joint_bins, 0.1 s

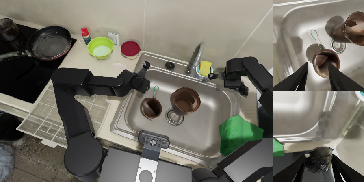R joints -109 42 115 -73 -69 60 77, 634 -348 132, 20 -39 -90, 98 6 19, 48. L joints 81 -38 -75 128 95 64 -62, 512 81 125, 35 -38 -85, -41 -89 22, 39. Torso joints 60. Base. Camera 99 28 860, 45 11 -88, 24 -97 0

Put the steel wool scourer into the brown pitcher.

126 132 128 118 119 121 129 10 128 128 128 128 128 128 128 101 128 128 128 128
